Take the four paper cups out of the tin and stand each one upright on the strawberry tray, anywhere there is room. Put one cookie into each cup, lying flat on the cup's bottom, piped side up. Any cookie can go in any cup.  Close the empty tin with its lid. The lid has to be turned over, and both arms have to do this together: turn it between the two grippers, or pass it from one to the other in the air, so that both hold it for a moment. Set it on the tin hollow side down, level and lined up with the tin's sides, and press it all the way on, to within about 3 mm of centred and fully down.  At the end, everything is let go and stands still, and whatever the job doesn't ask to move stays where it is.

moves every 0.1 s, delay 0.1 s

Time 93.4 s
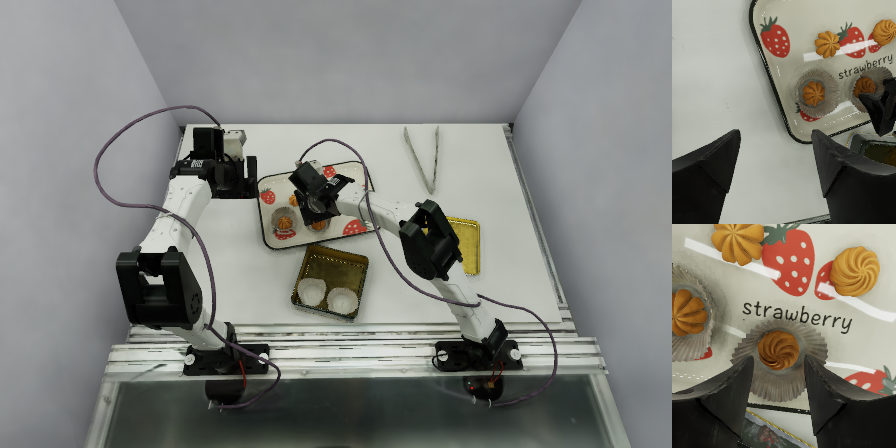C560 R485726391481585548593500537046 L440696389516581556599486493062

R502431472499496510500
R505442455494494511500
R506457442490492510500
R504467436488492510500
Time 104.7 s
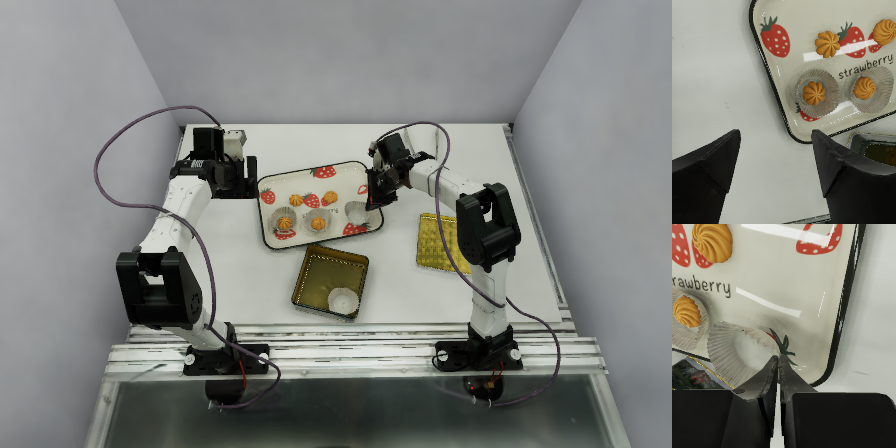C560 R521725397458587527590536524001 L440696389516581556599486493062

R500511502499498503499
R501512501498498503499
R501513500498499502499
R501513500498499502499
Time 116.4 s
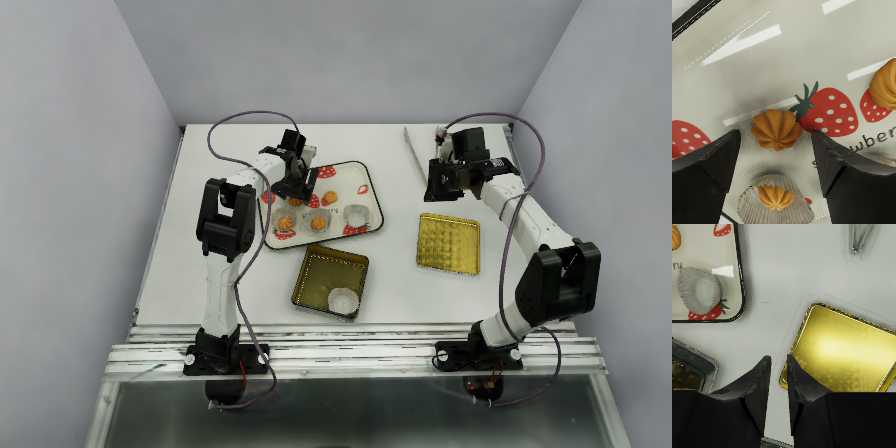C560 R558697387474582551596521517014 L468734410510593535596500471062

L503496504
L503496504
L503497504
L502498504
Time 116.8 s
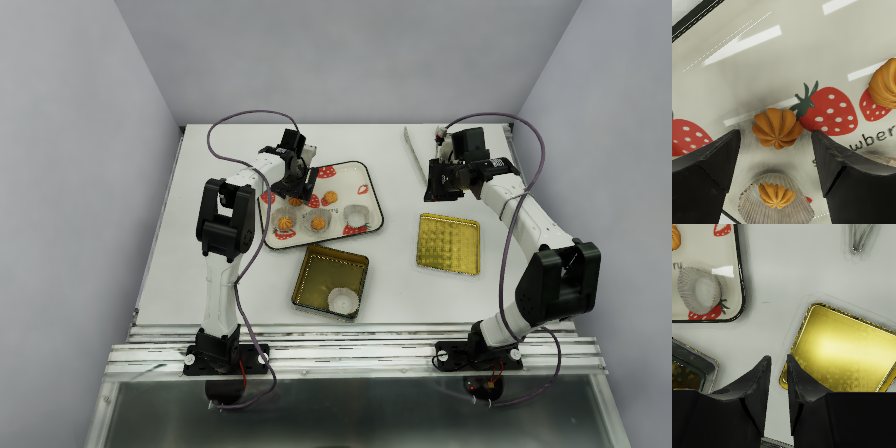C560 R558697387474582551596521517014 L468733410510593535596501471062

L502498504
L502498504
L502498504
L502498504
L502498503
L501498503
L501498502
L500498502
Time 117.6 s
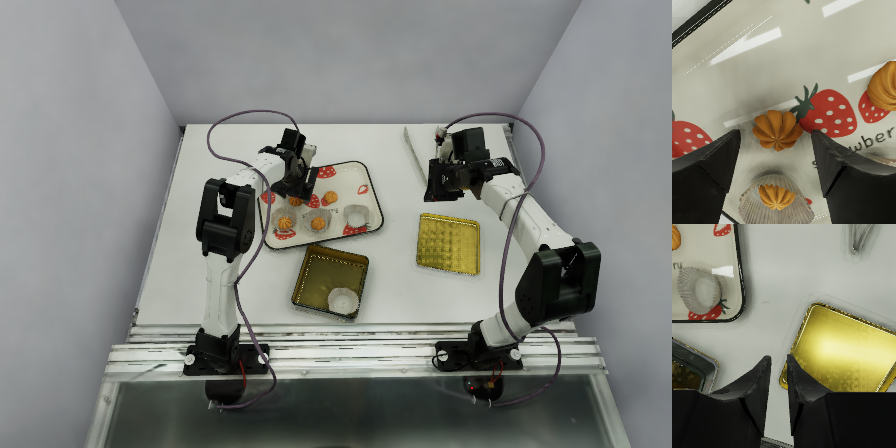C560 R558697387474582551596521517014 L468733411510593536596501471062

L501498501
L501501502
L501503502
L501503502
L501503501
L500503500
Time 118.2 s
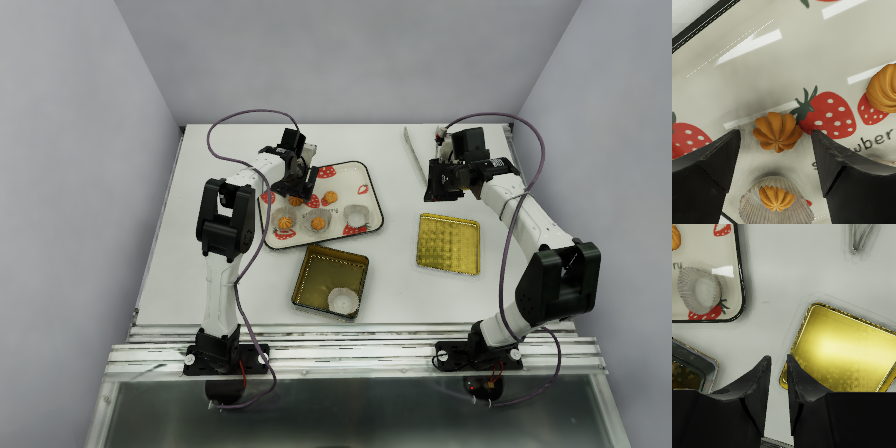C560 R558697387474582551596521517014 L468733411511592537596501471062

L500503500
L500504500
L500504499
L500504499
L500504499
L500504499
L500504499
L500503499
L500503499
L500503499
L500503499
L500503499
L500503499
L500503499
L500503499
L500503499
L500503499
L500503499
L500503499
L500503499
L500502499
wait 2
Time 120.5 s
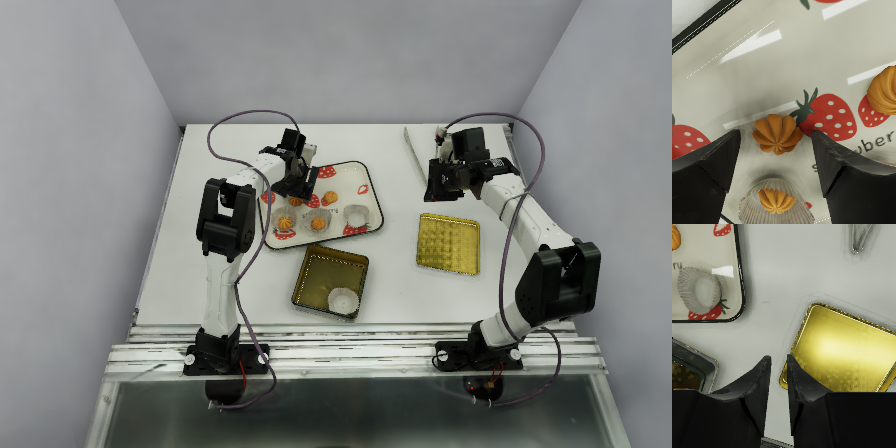C560 R558697387474582551596521517014 L469734412511592537596501471062

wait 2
L499501498
L499503497
L499503497
L499503497
L499503497
L499503497
L499503497
L499502497
L499502497
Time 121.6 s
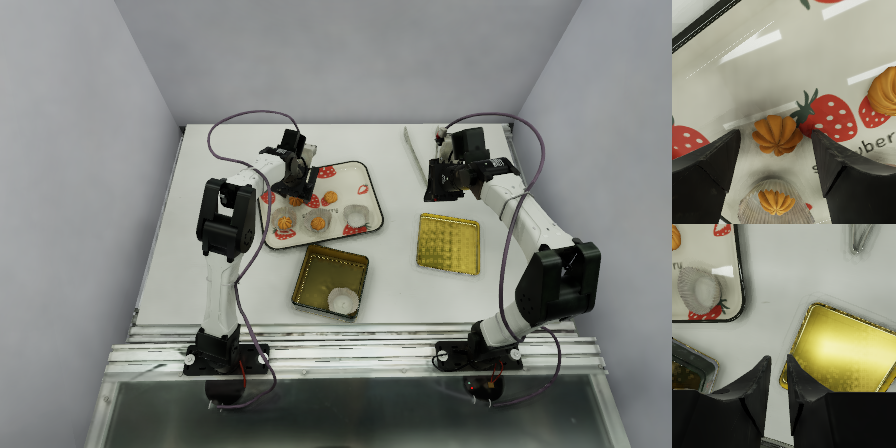C560 R558697387474582551596521517014 L469734412511592537596501471062

L499502497
L499502497499500500466
L499502497499500500466
L498502497499500500476
L498502497499500501482
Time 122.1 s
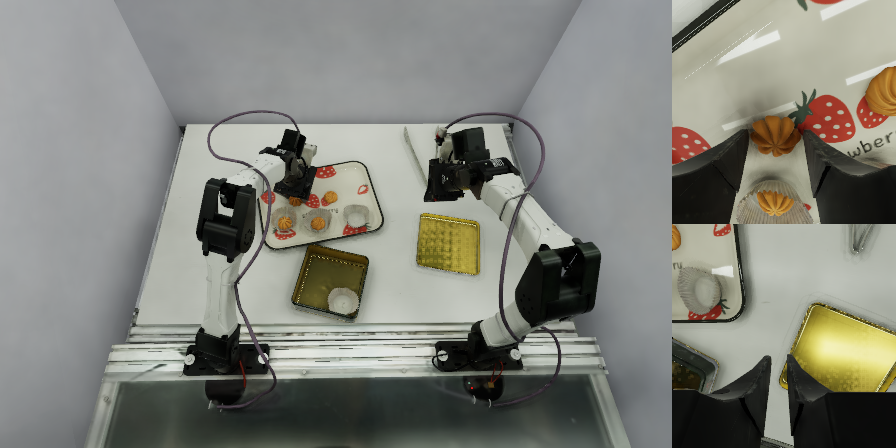C560 R558697387474582551596521517014 L469734412511592537596500471047

L499502497499500501482
L498502497499500501482
L498502497
L498502497
L498502497
L498502497
L498502497
L498502497
L498502497
L498502497
L498478498502500500490
L499453500504500499490
L503435498505500499490
L508417497506500498490
L509424503508500498490
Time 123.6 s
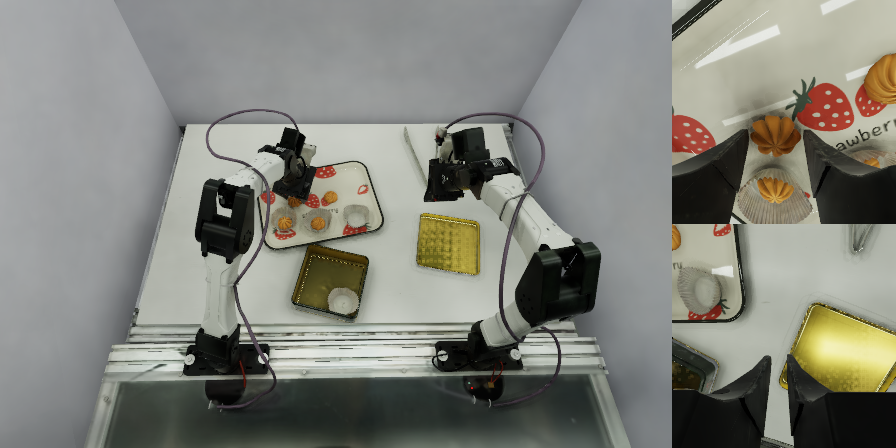C560 R558697387474582551596521517014 L468732410511593535596500471047

L521442497507500498490
L532465487504501499490
L542480481
L535481486
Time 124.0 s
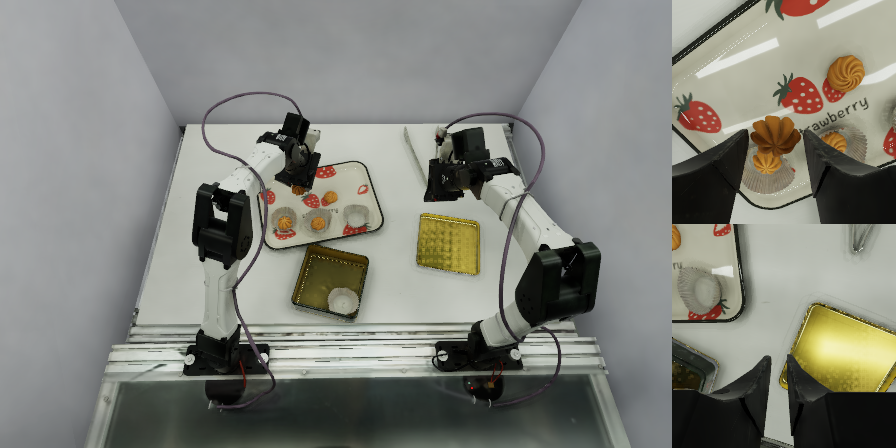C560 R558697387474582551596521517014 L475717410513591540596500471047

L534481489
L533481492503498499490
L538480492503497498490
L532482495503498499490
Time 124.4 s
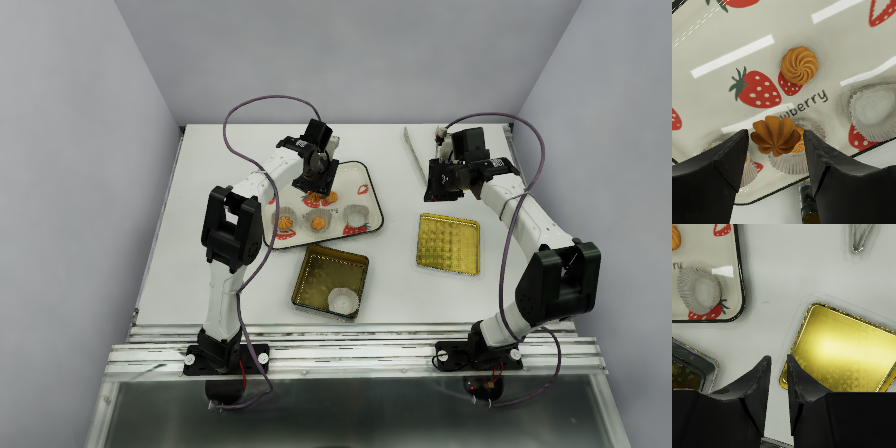C560 R558697387474582551596521517014 L486716404514591539595499469047

L536490492
L535499490499498501490
L536504489498498502490
L530503491
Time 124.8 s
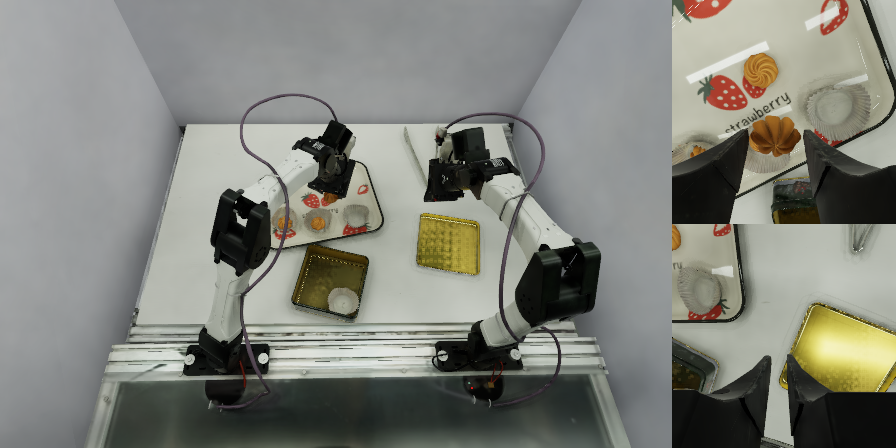C560 R558697387474582551596521517014 L498714402516590540595498468047

L526503491
L520502494499498502490
L518502497499498502490
L517503497
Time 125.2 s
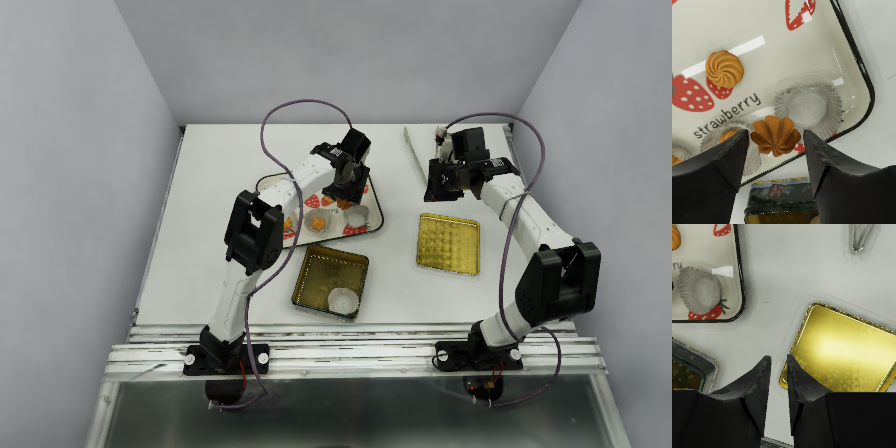C560 R558697387474582551596521517014 L506717398515591538595498468047

L514503496
L511501496
L510498498500499502490
L510498500
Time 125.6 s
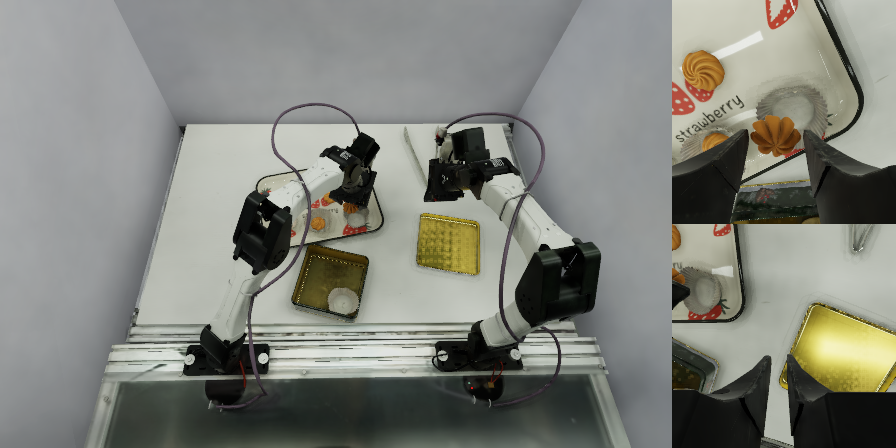C560 R558697387474582551596521517014 L510720396514592536595498468047

L510498500
L509499498
L507498498
L505496500
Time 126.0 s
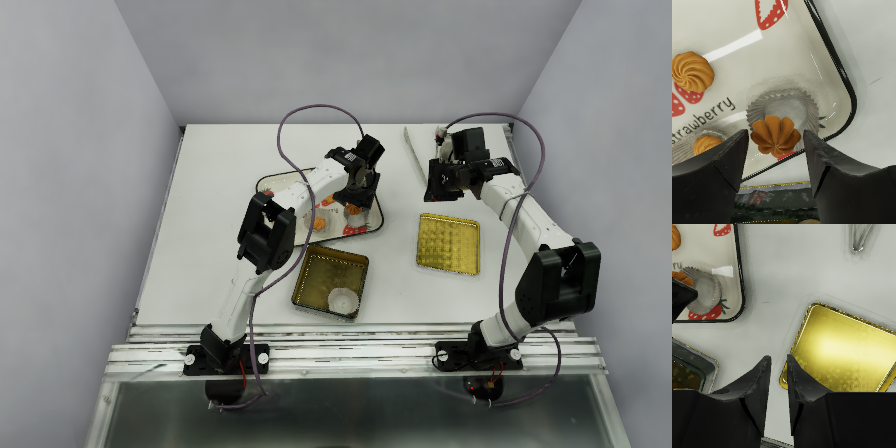C560 R558697387474582551596521517014 L513721396513593535595498468047

L504495502
L503494503
L503494503
L502494503
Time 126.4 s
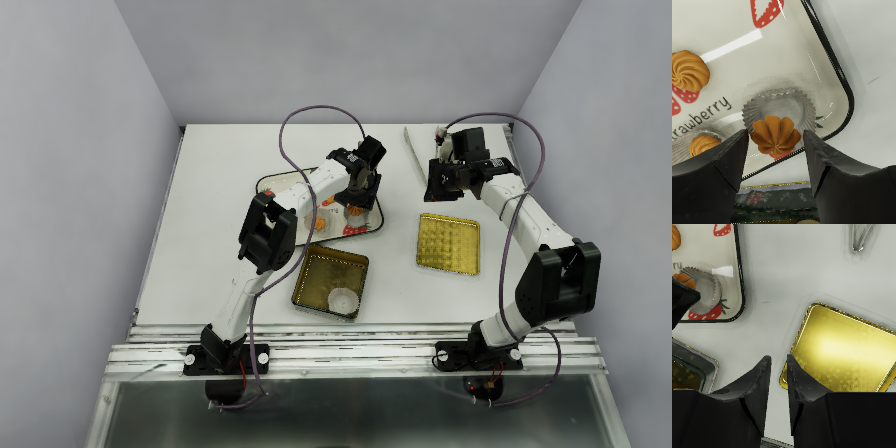C560 R558697387474582551596521517014 L513721396513593535595498469047

L502496502
L501498500
hold
hold
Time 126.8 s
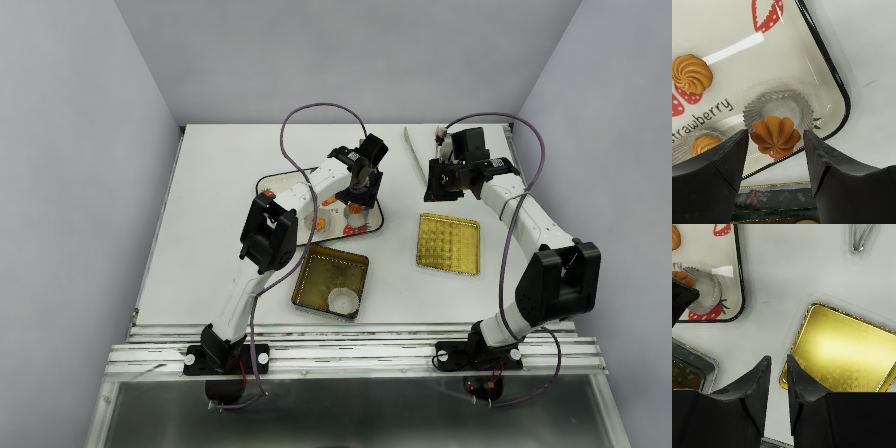C560 R558697387474582551596521517014 L514720396513592537595499469047

hold
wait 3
L501506498
L501512497
L502517495
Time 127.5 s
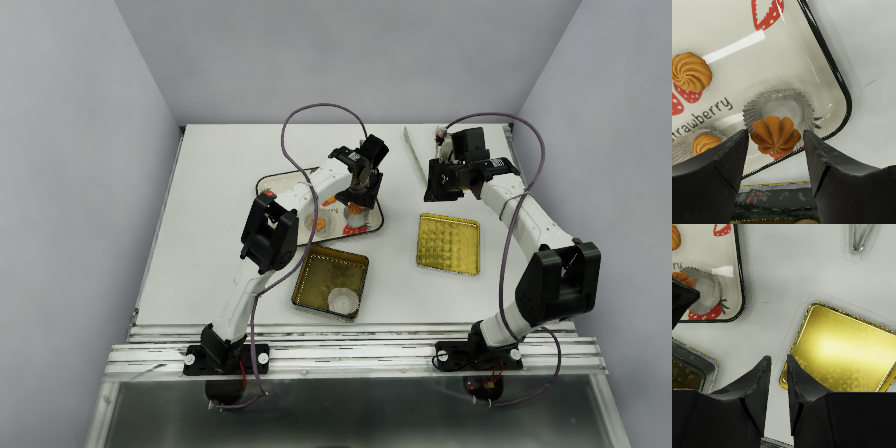C560 R558697387474582551596521517014 L514721396512592536595500469047

L501516495
L502511498
L503507501
L502508501
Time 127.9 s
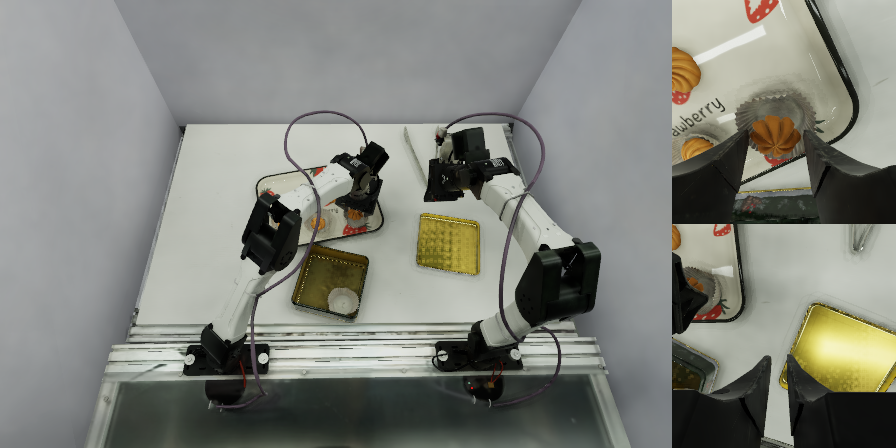C560 R558697387474582551596521517014 L514725394511593535595501469047

L501510500
L500510500
L501509500
L501506500
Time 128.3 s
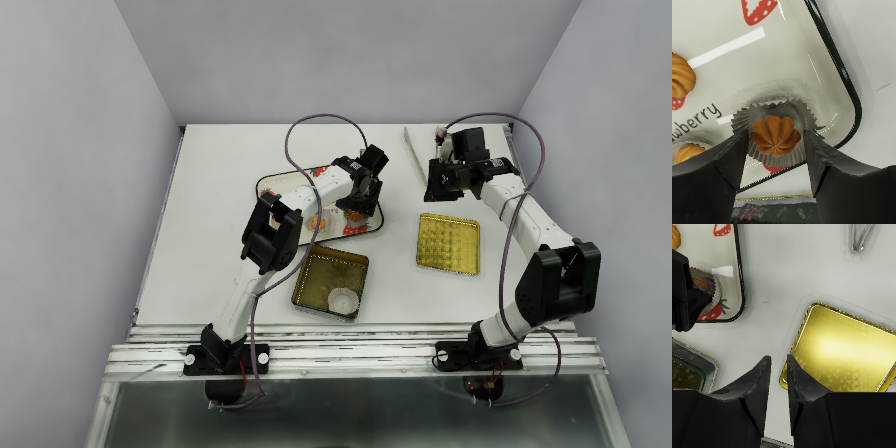C560 R558697387474582551596521517014 L514728395511593536595500469047

L500505500
L500503499
L500503499
L499503499
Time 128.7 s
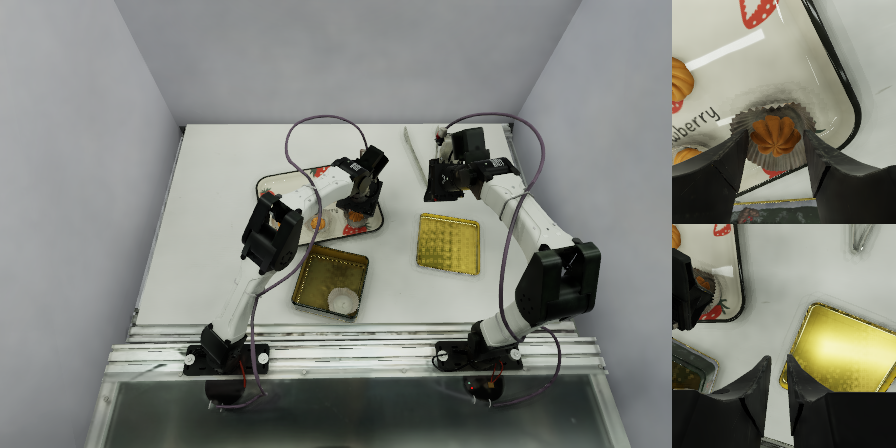C560 R558697387474582551596521517014 L514728395512592536595500469047

L499503498
L499502499
hold
L502495501
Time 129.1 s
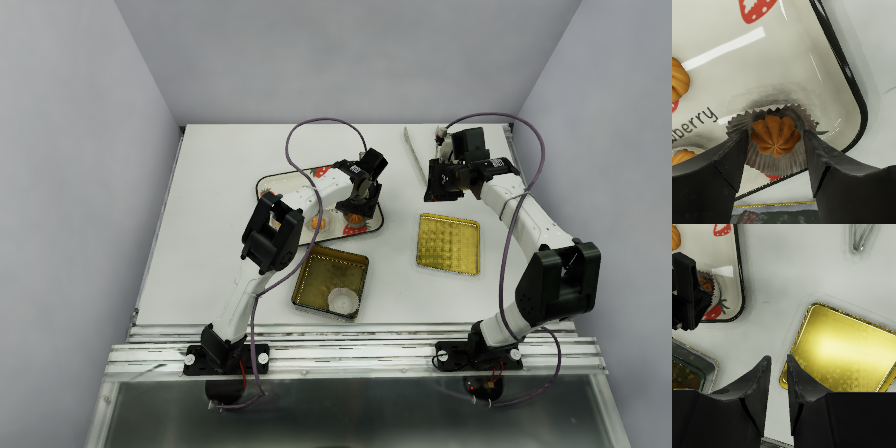C560 R558697387474582551596521517014 L514731394511593535595500469047

L501495501
L501495500
L500495500
L500494500
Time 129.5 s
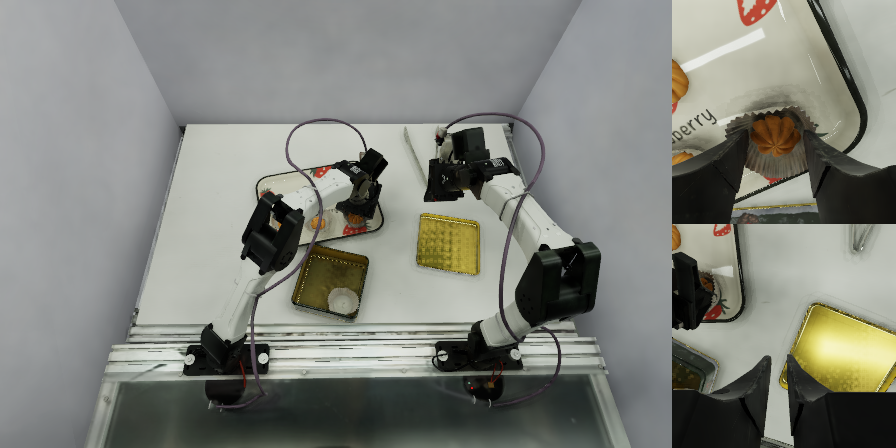C560 R558697387474582551596521517014 L514731394512593536595500469047

L500494500
L500495500
L500495500
L500495500
L500496500
L500498500
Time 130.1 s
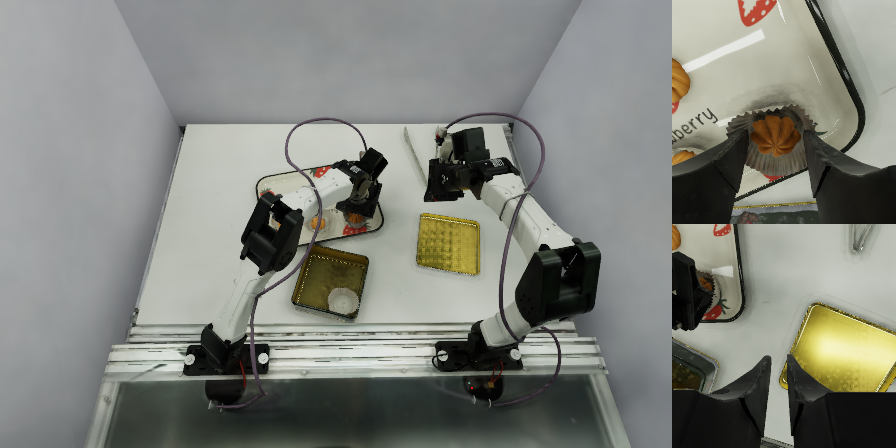C560 R558697387474582551596521517014 L514730395512592536595500469047

hold
hold
hold
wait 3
L499502500499500501514
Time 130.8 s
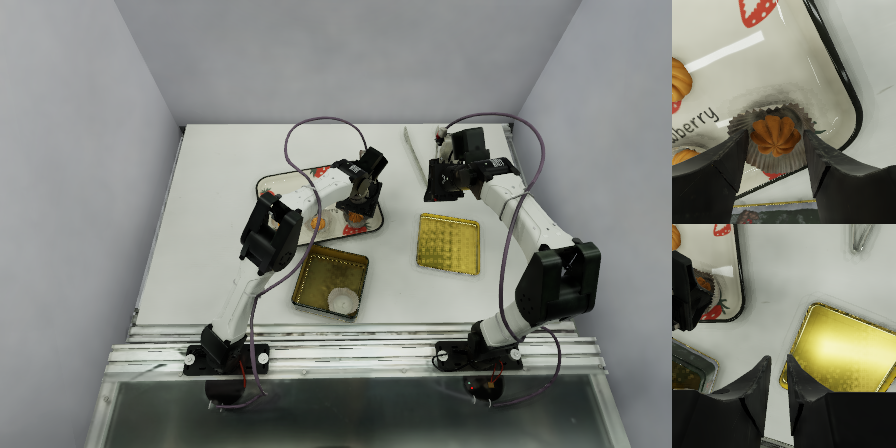C560 R558697387474582551596521517014 L514729395512592537595500469047

L499502500499500501505
L500501500
hold
hold
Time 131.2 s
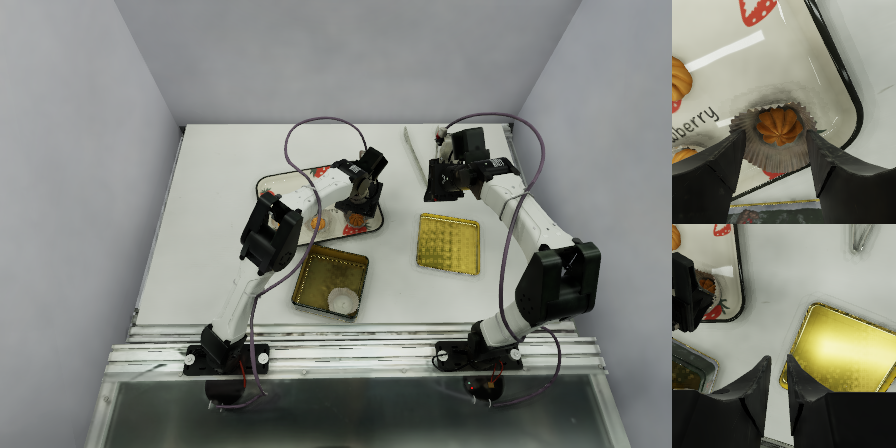C560 R558697387474582551596521517014 L514729394512592537595500469052

hold
L501501502
L501503501
L500505500
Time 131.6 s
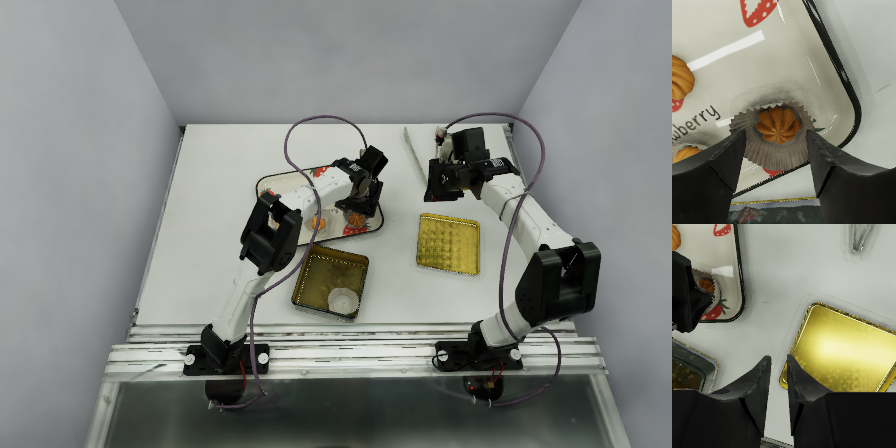C560 R558697387474582551596521517014 L514728395512592537595500469051

L500505500
L500505500
L500505500
L499506499
L499505499
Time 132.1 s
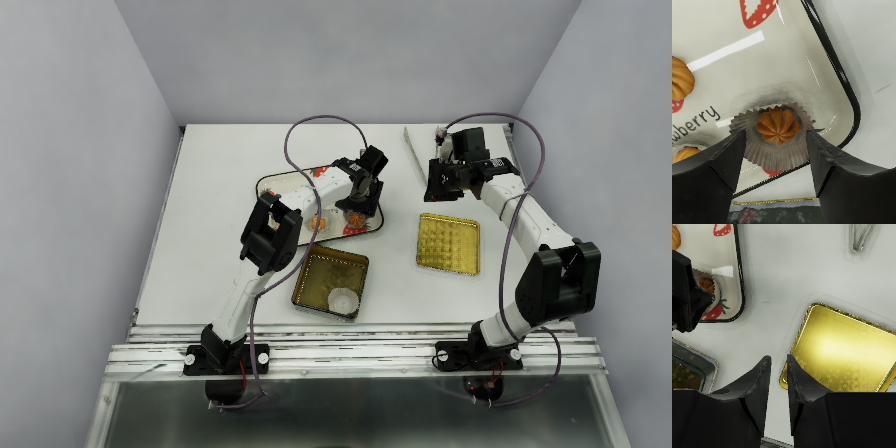C560 R558697387474582551596521517014 L514728395512592537595500469051

L499503499
hold
hold
hold
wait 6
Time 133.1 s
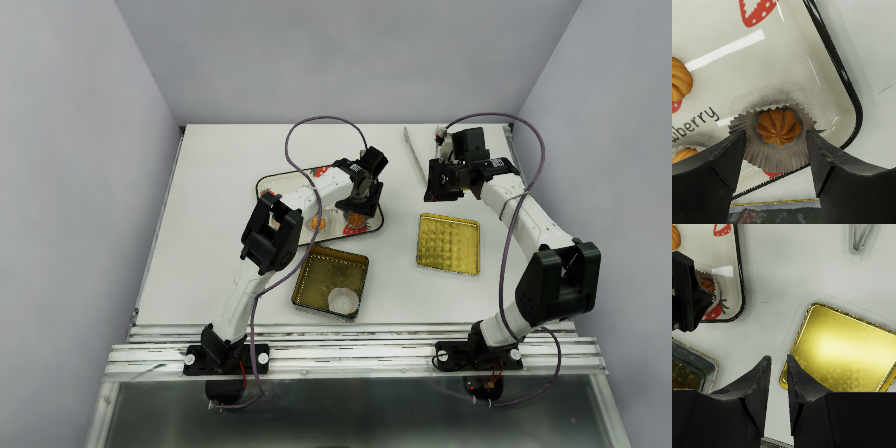C560 R558697387474582551596521517014 L514729395512592536595500469051

hold
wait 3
L502475502502500498500
L502451503504500496500
L499436492504504494500
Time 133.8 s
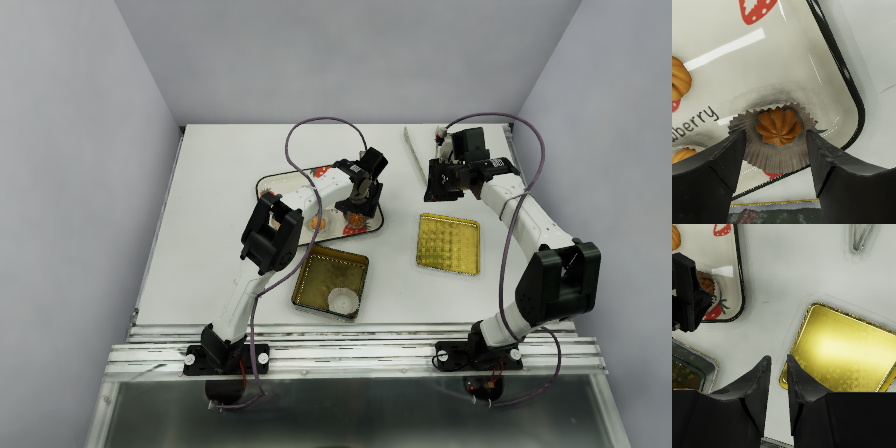C560 R558697387474582551596521517014 L514730394512593536595500469051

L496423482503508492500
L495432481502508493500
L493445471500512493500
L490465461496516494500
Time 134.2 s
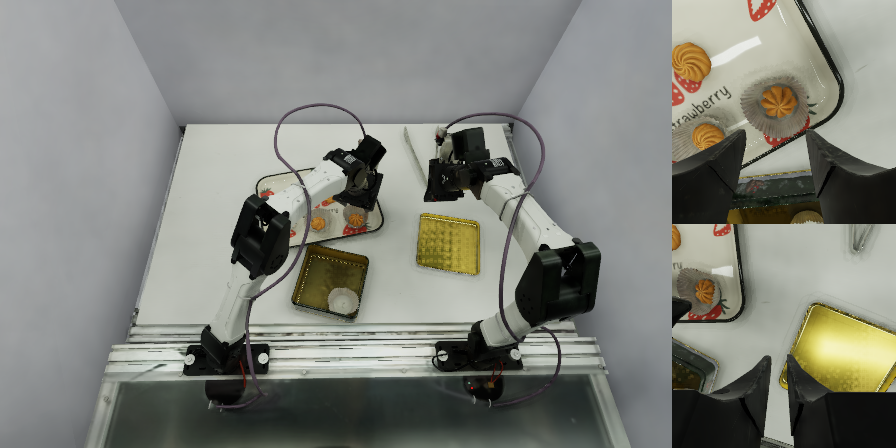C560 R558697387474582551596521517014 L513714392517591539594497466051

L488480456493518495500
L491480454494521493500
L494476455495522490500
L496475460497521490500
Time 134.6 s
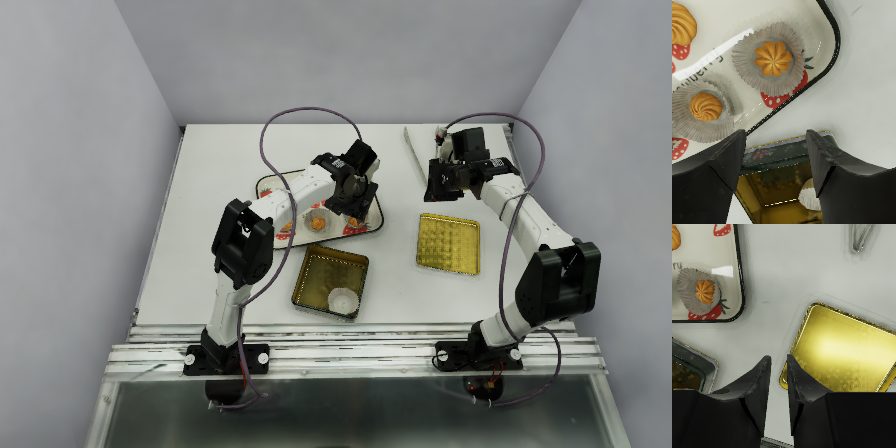C560 R558697387474582551596521517014 L508712380522593529589493455051

L498475460497522489500
L498479459497523488500
L498483460496521489500
L497485457496522489500
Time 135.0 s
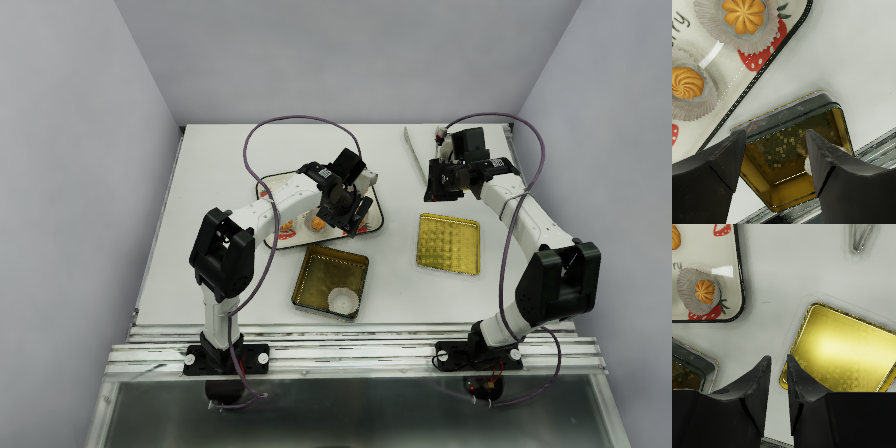C560 R558697387474582551596521517014 L504710368531593519580486441051

L498485457496522488500
L498487459496521488500
L497491458495521488500
L498494460495521488500
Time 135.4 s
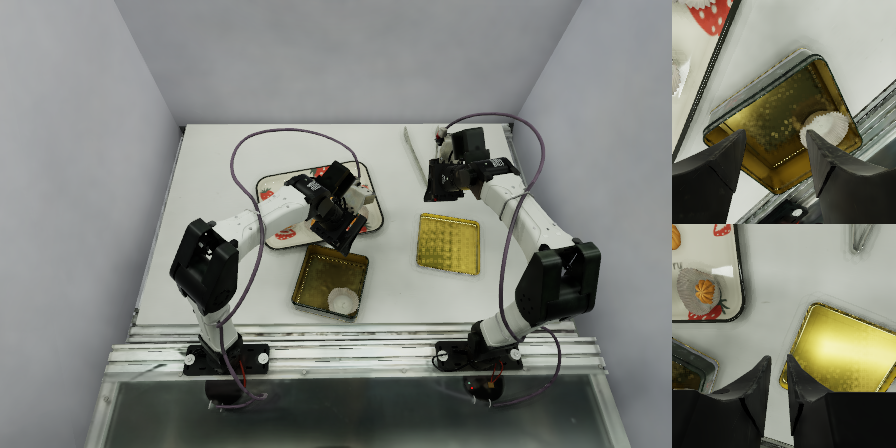C560 R558697387474582551596521517014 L501710356538592508568478430051

L498498460495521489500
L501494471496516490500
L504493476497514490500
L504493479497513491500
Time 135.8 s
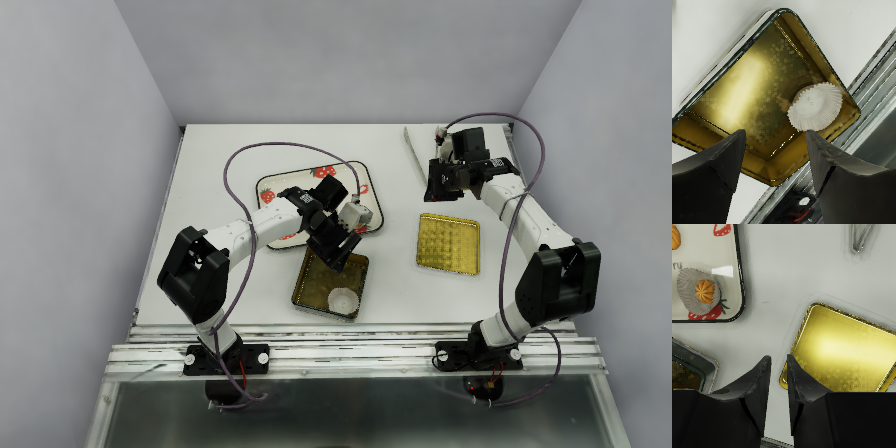C560 R558697387474582551596521517014 L498713347542591497557471423051

L502495477497512491500
L502494478497511492500
L503493481497510492500
L504491484498509492500
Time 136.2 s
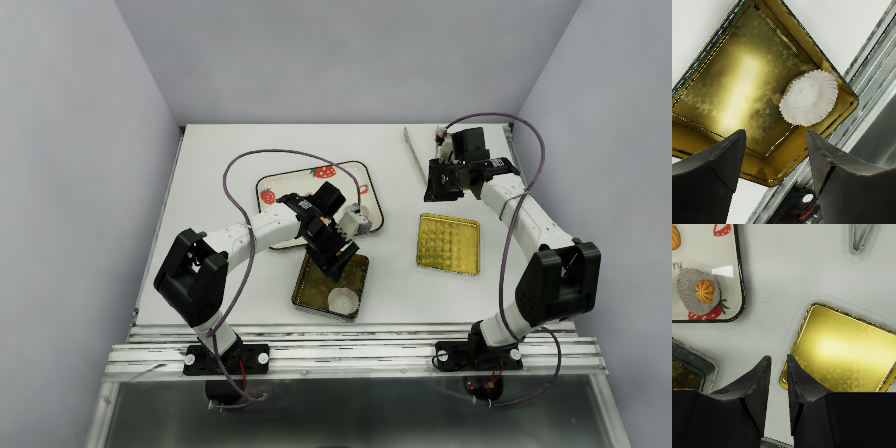C560 R558697387474582551596521517014 L497716342543590491550468420051

L504491485497508492500
L503491484497508492500
L504491484497508492500
L504491486498507493500
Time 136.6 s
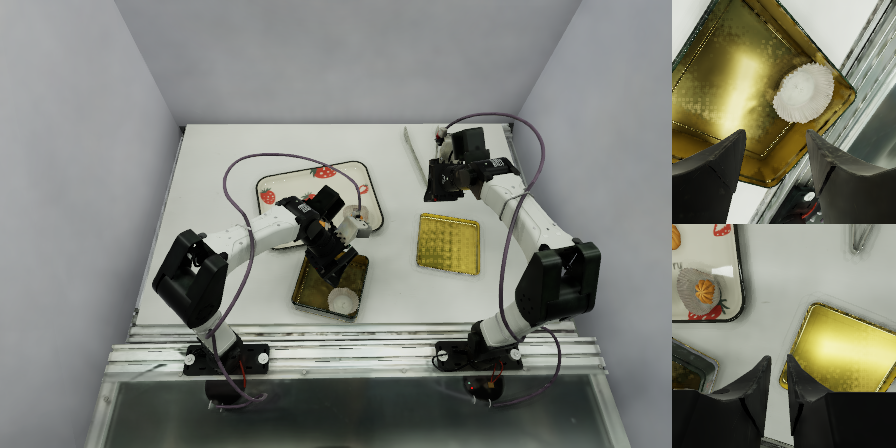C560 R558697387474582551596521517014 L497717339544589488546466418051

L505489488498506493500
L505488491499505493500
L505488492499504493500
L505488493499504493500
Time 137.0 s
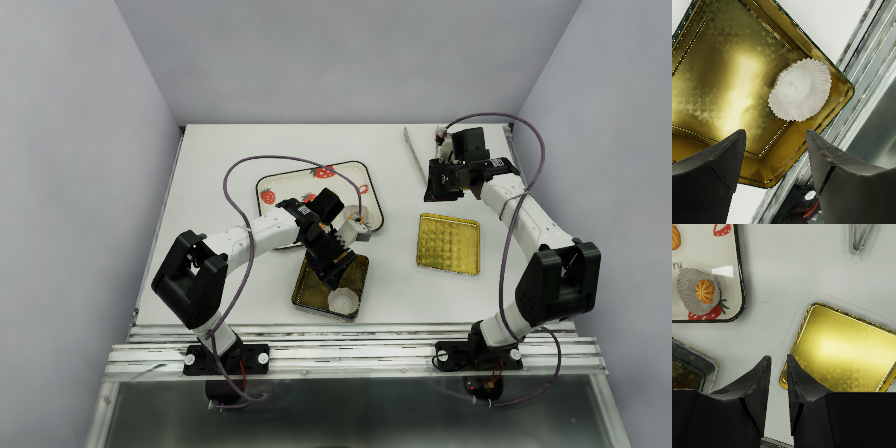C560 R558697387474582551596521517014 L496717338544589486544465417051

L505488493499504494500
L505489494499503494500
L503492495499502496500
L502496496
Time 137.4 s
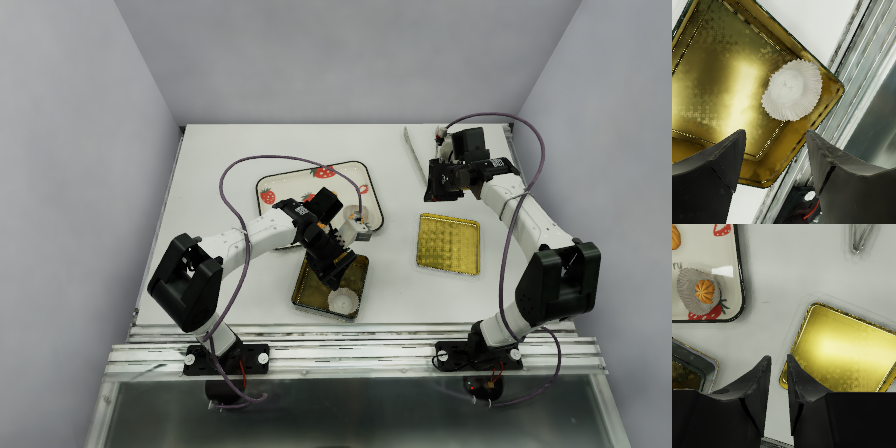C560 R558697387474582551596521517014 L498715337548586485540463416051

L500499498
L499501499
L499502500
L498502500
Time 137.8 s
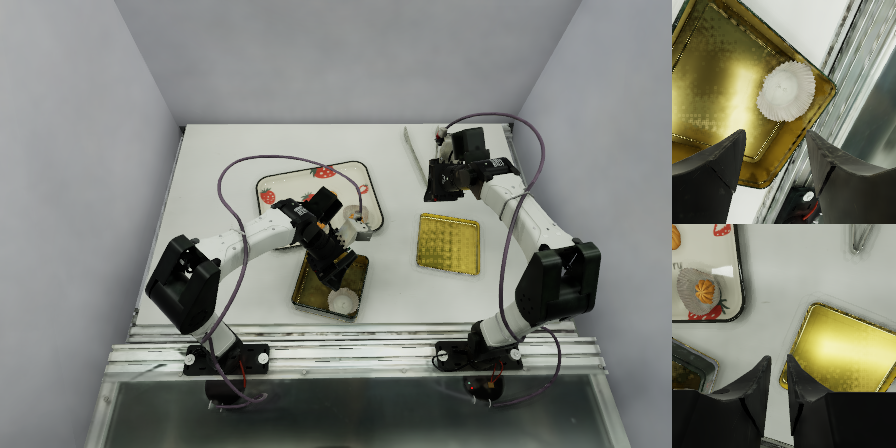C560 R558697387474582551596521517014 L498714336550585484539462416051

L498502500
L498502500
L498502500
L499502500
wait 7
L501515504499500501468
L502526506499500501468
L503530508499500501478
L505529508
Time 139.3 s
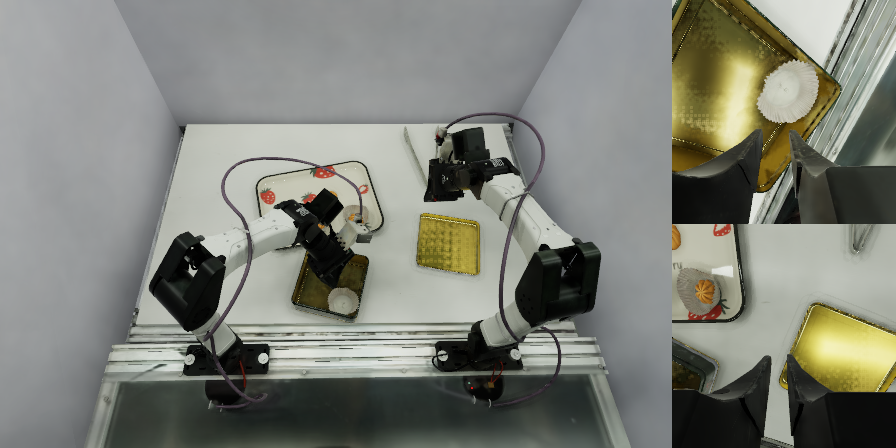C560 R558697387474582551596521517014 L498716336549586483539461417020

L508522509503500498500
L509518509504500497500
L508516508504500497500
L507515507503500497500
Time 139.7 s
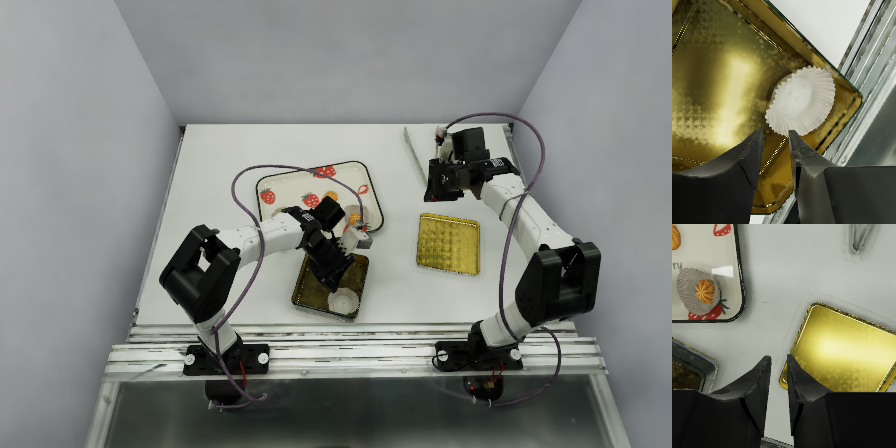C560 R558697387474582551596521517014 L498725336547586481540460417020

L506513504503500498500
L506511503503500498500
L507511502503500498500
L507511501
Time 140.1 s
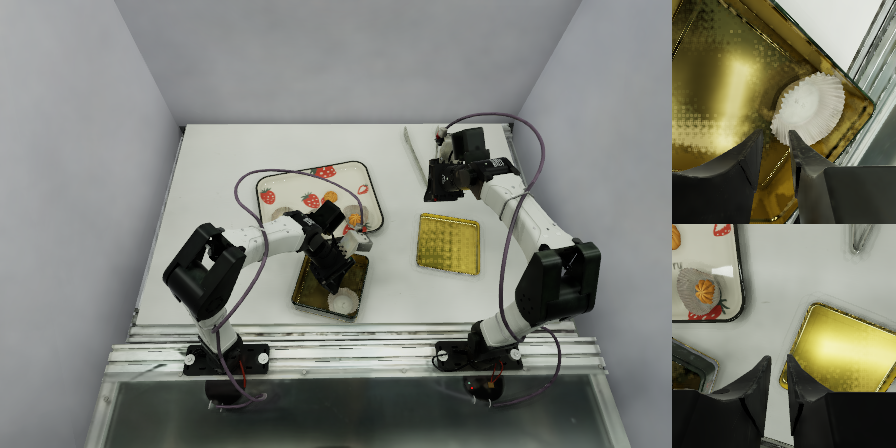C560 R558697387474582551596521517014 L499729336548586481539460417020

L506510502
L505507503
L504504504
L504502504
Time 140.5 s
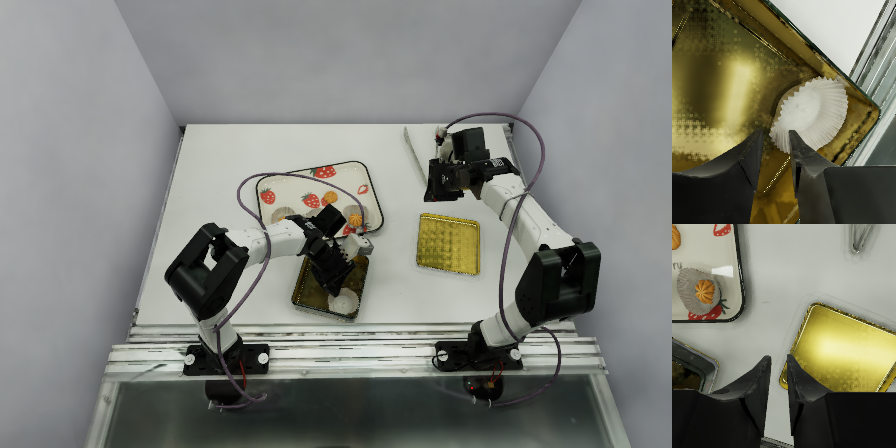C560 R558697387474582551596521517014 L500731335548586482538461416020

L503503504
L502502503
L501502502
hold
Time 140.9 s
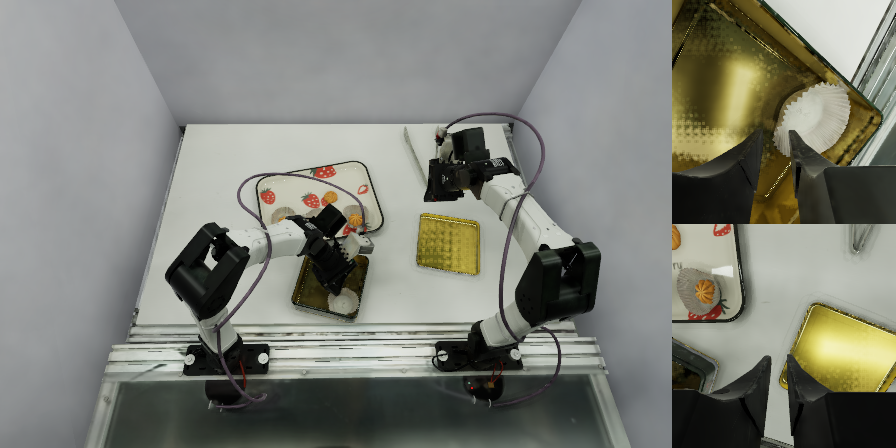C560 R558697387474582551596521517014 L500731336549586483538462416020

hold
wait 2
L500502499
L501505498
L501504498
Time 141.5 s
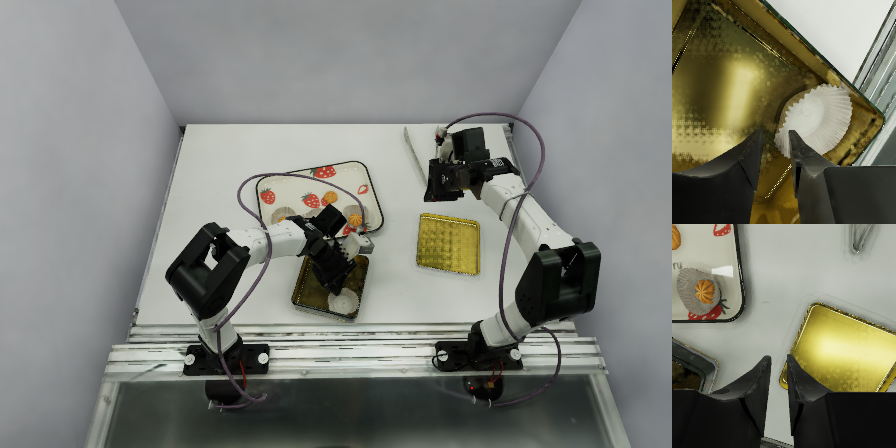C560 R558697387474582551596521517014 L500731337549586484539462416020

L501503498
hold
hold
L500499501500500500480
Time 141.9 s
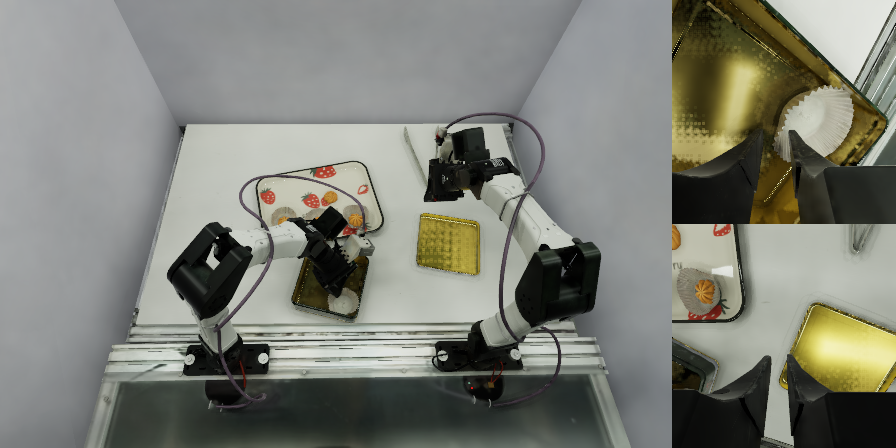C560 R558697387474582551596521517014 L501733336549586483539462416020

L500499501500500500480
L500499500500500500489
hold
hold
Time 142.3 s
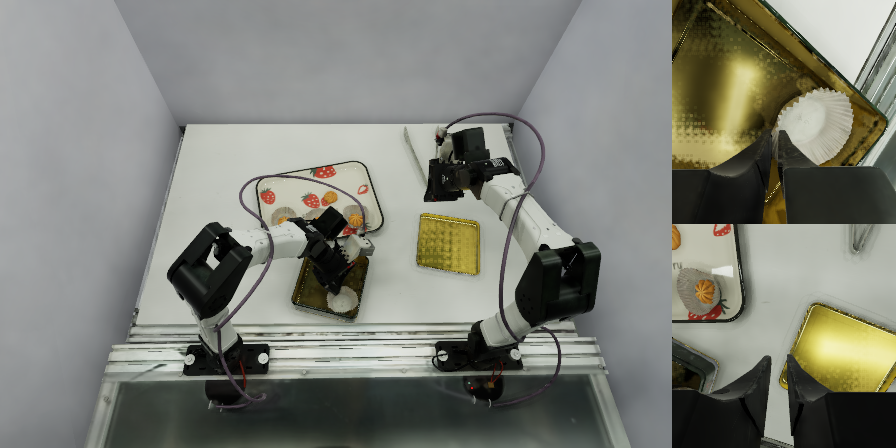C560 R558697387474582551596521517014 L501733336549586483539462416002

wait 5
L500476503502500498498
L501452506504500496498
L499434507504500496498
L501420511505499495498
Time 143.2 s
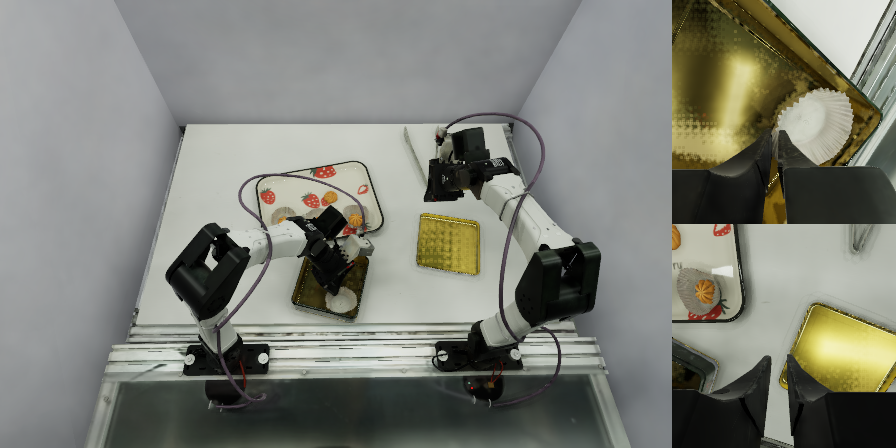C560 R558697387474582551596521517014 L500729335548586483539462416002

L492433518503496497498
L481453523500493500498
L474472526497491502498
L474481530498491502498
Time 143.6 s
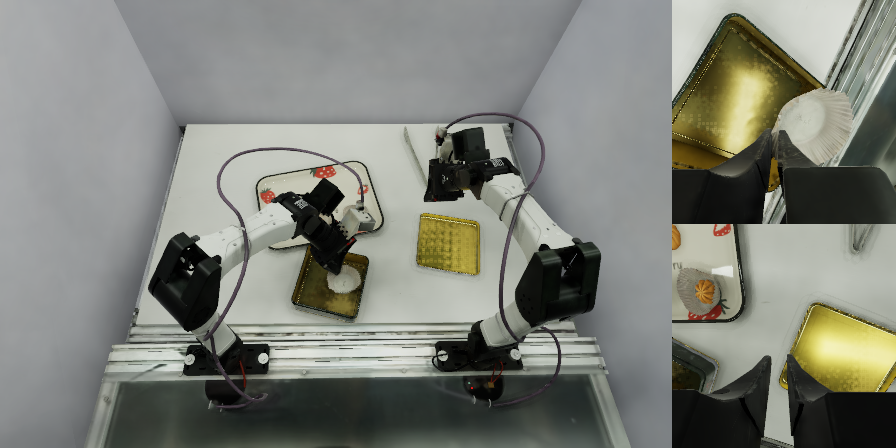C560 R558697387474582551596521517014 L501711341553584489540464416002

L477484533499491501498
L478489538499490500498
L484493528499493500498
L485493530500493499498
